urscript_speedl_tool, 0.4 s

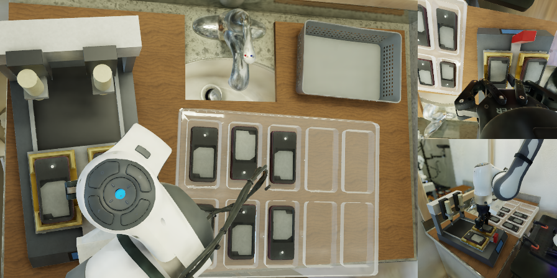R 13 775 -23, 0 100 0, -99 0 -13, 60. Camera 868, 23 97 7, 97 -23 0

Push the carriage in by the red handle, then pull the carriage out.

speedl(in_tool([0.011, 0.005, -0.066, 0.00, 0.01, 0.00]), a=5)
rq_move(56)
